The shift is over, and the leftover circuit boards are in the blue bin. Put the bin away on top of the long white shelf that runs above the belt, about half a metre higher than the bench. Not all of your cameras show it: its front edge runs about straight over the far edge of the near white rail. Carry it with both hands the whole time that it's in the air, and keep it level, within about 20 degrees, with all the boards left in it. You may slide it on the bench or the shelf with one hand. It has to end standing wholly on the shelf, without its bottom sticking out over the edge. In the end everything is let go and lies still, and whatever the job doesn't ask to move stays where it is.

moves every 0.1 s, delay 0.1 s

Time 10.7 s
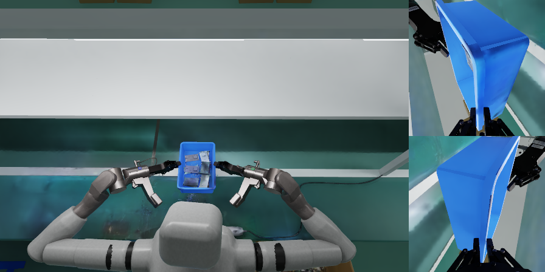C557 R511732362419539544459409504010e619734281 L474731363582539542459591497011e364728280

R498442501504499500491 L501443502504501499490
R498451501503499501491 L501452501503500499490
R499471500 L501471501
R499486500 L501486500
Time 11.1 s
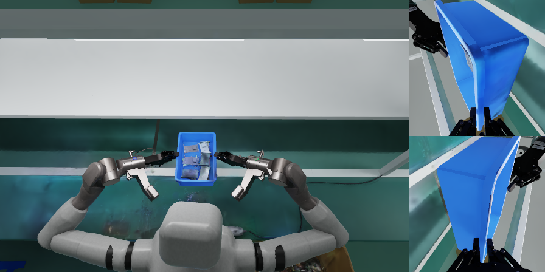C557 R511713363419538545458409502010e617734291 L474713363582538543458591499011e366731290

R499496499 L501496500
R499497499 L501497500
R499497499 L501498500
R499498499 L501498499
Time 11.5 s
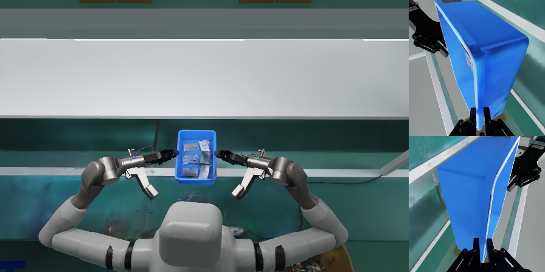C557 R511712363419538545458409501010e616733293 L474711364582537543459591500011e367731291

R499498499 L501498499
R499498499
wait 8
R499487499 L501487499
R499474499 L501473499
R499455500 L501455500
